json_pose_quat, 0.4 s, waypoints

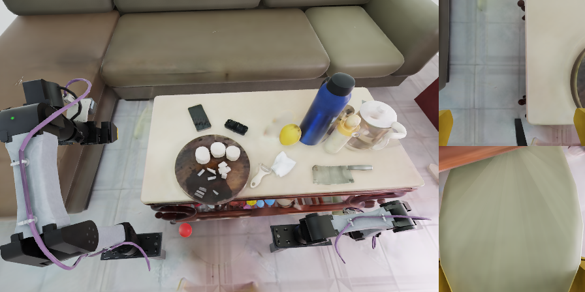R 77 -672 115, 33 -27 -90, -32 -93 16, 78. L 280 357 763, 48 -1 -88, 0 -100 1, 93. Camera -107 -3 1290, 53 -3 -85, -6 -100 0
{"right": {"position": [0.077, -0.672, 0.115], "rotation": [0.113, 0.965, -0.145, 0.190], "gripper": 0.078}, "left": {"position": [0.280, 0.357, 0.763], "rotation": [0.003, 0.969, 0.002, 0.248], "gripper": 0.093}}

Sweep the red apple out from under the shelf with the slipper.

{"right": {"position": [0.074, -0.670, 0.112], "rotation": [0.107, 0.967, -0.144, 0.182], "gripper": 0.039}, "left": {"position": [0.280, 0.357, 0.764]}}
